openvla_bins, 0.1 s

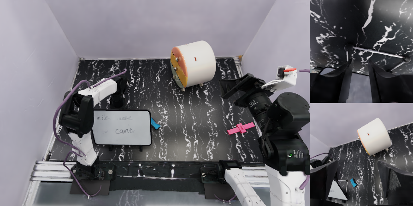R 262 -64 547, -12 -80 58, 89 17 42, 87. L -193 83 907, -8 60 80, 98 -9 17, 34. Camera 865, -2 -50 -87

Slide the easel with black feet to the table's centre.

128 128 128 128 128 128 255 124 129 128 127 130 130 99
